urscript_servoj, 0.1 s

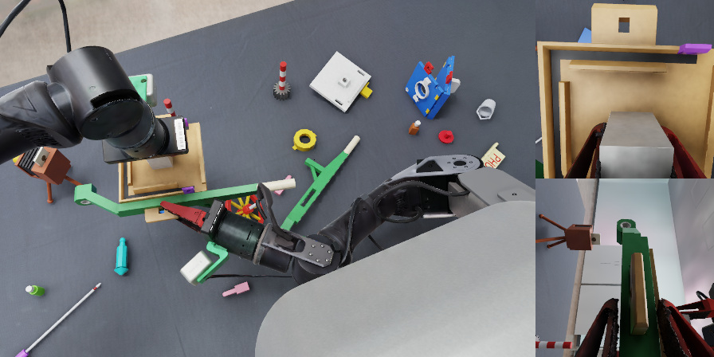R joints 3 166 -56 -121 -61 -16, 403 131 236, 70 71 1, -2 1 100, 24. L joints -50 152 -72 7 85 -66, 480 124 271, 25 -6 -97, -25 -97 0, 32. Camera 169 79 783, 37 -16 -91, -40 -92 0
servoj([0.0601, 2.8974, -0.9824, -2.1193, -1.0672, -0.2768]) # right
rq_move(192) # right
servoj([-0.8737, 2.6489, -1.2611, 0.1155, 1.4831, -1.1585]) # left
rq_move(169) # left

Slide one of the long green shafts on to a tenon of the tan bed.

servoj([0.0613, 2.8996, -0.9741, -2.1074, -1.0840, -0.2858]) # right
rq_move(152) # right
servoj([-0.8725, 2.6507, -1.2561, 0.1158, 1.4818, -1.1579]) # left
rq_move(255) # left
